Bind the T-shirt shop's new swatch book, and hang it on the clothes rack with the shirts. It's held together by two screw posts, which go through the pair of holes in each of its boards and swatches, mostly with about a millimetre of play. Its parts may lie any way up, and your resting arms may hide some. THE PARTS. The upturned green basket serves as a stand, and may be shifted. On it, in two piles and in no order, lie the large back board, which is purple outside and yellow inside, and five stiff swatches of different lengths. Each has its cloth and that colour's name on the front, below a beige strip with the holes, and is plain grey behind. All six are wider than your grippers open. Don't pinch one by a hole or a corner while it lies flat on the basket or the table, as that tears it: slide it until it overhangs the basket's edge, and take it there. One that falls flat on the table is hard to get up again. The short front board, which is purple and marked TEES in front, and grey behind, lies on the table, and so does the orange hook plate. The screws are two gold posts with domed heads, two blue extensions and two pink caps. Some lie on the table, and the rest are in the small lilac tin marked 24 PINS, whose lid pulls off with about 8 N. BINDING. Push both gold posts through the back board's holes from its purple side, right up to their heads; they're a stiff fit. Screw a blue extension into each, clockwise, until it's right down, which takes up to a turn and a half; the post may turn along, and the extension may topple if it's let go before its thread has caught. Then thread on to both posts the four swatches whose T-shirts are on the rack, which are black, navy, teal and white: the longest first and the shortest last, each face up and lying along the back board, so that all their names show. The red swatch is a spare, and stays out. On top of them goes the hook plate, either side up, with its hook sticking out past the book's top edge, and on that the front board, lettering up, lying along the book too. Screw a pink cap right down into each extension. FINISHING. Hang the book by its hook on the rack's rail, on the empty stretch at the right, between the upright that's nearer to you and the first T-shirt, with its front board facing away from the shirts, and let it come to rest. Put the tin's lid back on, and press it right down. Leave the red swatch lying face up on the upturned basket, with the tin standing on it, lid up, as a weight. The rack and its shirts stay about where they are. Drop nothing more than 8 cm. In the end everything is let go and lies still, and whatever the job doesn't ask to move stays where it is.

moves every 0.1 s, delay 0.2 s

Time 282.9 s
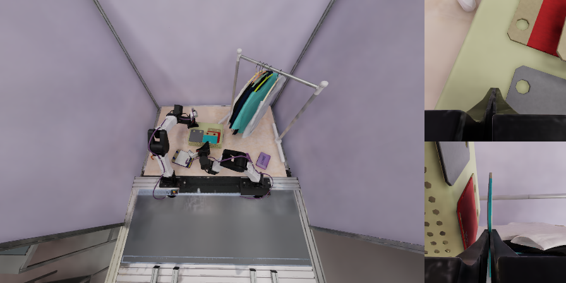C562 R483711361486501599503400502003 L467710399585550518522498402000

R504528501498499494537
R504526501498499495537
R504525501498499494531
R504526501498499494500
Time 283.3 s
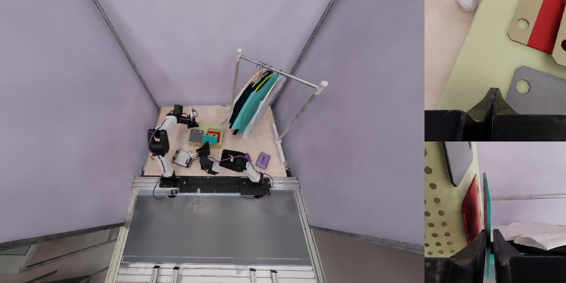C562 R483712361485501599504400502023 L467710399585550518522498402000

R504524501498499494500
R504516500498499496500
R503506500
R501500496500501501500
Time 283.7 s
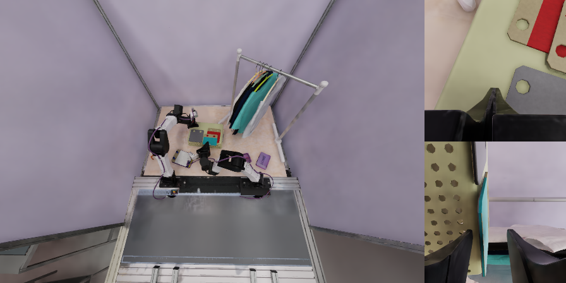C562 R484717361484503599499400503040 L467710399585550518522498402000

R501499491
R499499481499502500506
R497500471498502500506
R486490466496503513508 L500502501
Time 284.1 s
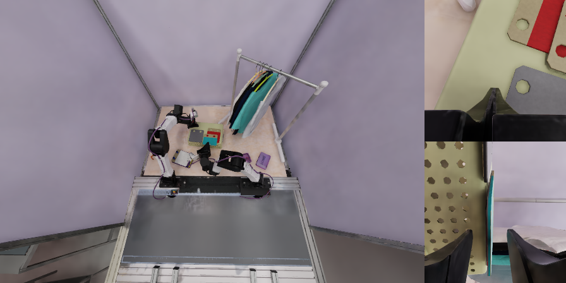C562 R484719361484504599499400504041 L467710399585550518522498402000

R477479468493505525505 L500505502502500499500
R472467478492508544500 L499509501
R468457487492510559500 L499513500
R472461492493510567500 L499519496
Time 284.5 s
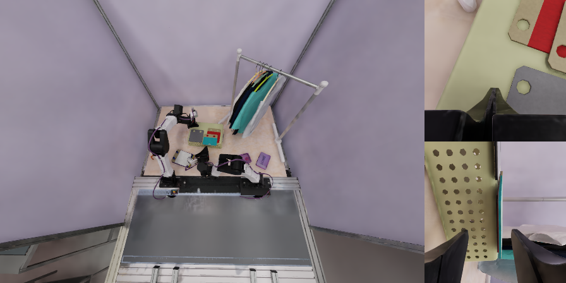C562 R479720352482507598509401509050 L467710400585550519522499402000

R476472494492510569500 L499521493497501500500
R479481495493509569500 L499521494497501500500
R480481496493508570500 L499522494497501500500
R480479498494508573500 L499522493496500500500
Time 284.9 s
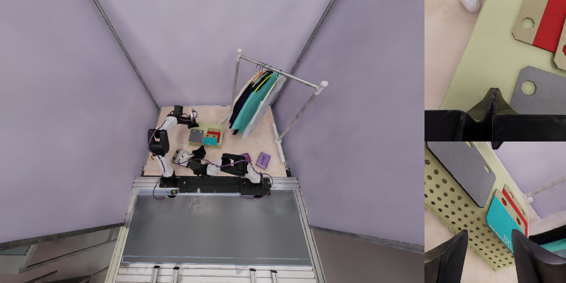C562 R470712351486505599566426513050 L467711401585549520522502402000

R481477500495508575500 L499522492496500500500
R483476502496508577500 L499518492496500500500
R485476505497508578500 L499515493496500500500
R488478509498507579500 L499514494496500500500
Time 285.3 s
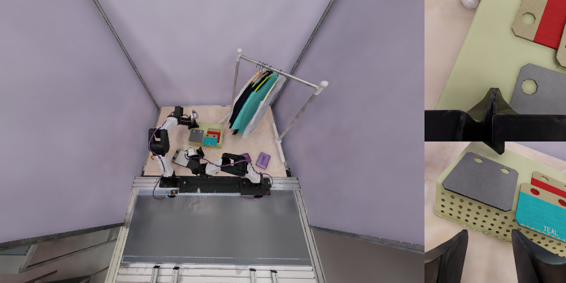C562 R465712350489504599597481512050 L467714400585550519522501402000

R491483511498507578500 L499514493496500500500
R497499515498506569500 L499514493496500500500
R502517516498506559500 L499513494497500500500
R505526514498504542500 L499511494497500500500
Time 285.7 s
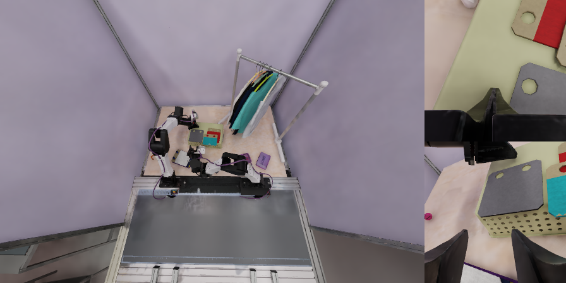C562 R460707353492500600585553507050 L467715400585550519522501402000

R505524511498503530500 L499507496
R504511506499502518500 L499503499
R502502502500502511500 L499502499
R501501499500501504500 L499502499
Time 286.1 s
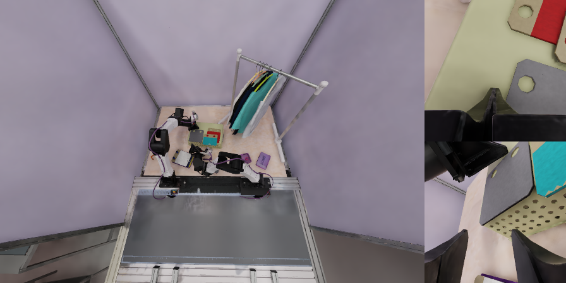C562 R462715358498500600556583502050 L467717399585550518522499402000

R501503499 L499502498
R501504499 L499502499
R501505498499501497500 L499502499
R501505499499501497500 L499502499
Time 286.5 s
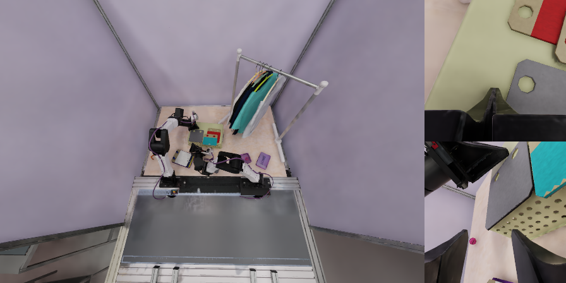C562 R462714358498499600548588502050 L467717399585550518521499402000

R501505499499500497500 L499502498
R500505498499500496500 L499502499
R500504499500500497500 L499502499
R500503499 L499502499
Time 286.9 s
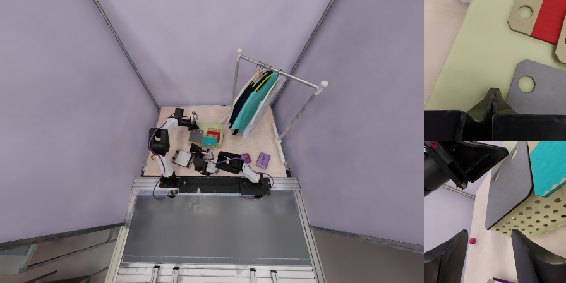C562 R462714358498499600549587502050 L467717399585549518521499402000

L499502499
L499502499
R500497499 L499502499
R500496499 L499502499
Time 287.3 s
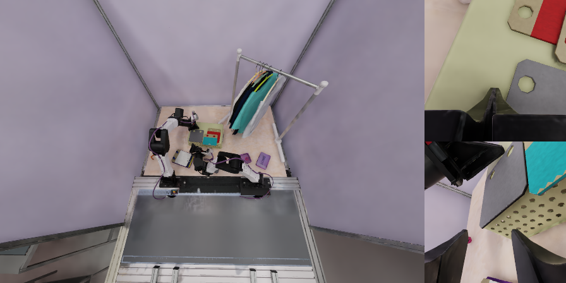C562 R462716358498500600551586501050 L467717399585549518521499402000

R500496499 L502503498
R500497499 L504504498
R500497499 L503504498499500500522
L501504497499500501522
